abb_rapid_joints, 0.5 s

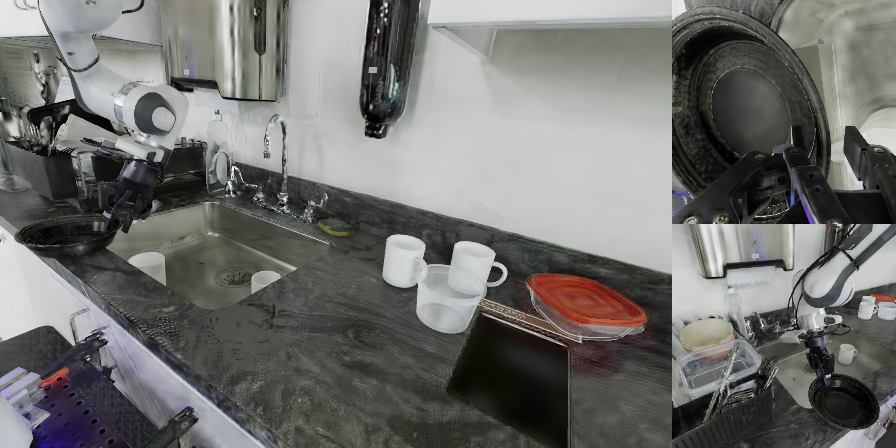R joints 25 23 11 -117 19 118 124, 360 355 25, -47 9 -88, 86 -17 -48, 32. Camera 16 -456 360, 80 48 -37, 54 -84 8
MoveAbsJ [25.2,22.5,11.3,-117.4,18.8,118.4,123.7], vmax, fine, tool0;
g_MoveTo 31.7;

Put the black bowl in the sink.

MoveAbsJ [25.4,22.2,11.2,-117.5,18.7,118.1,123.8], vmax, fine, tool0;
g_MoveTo 28.5;
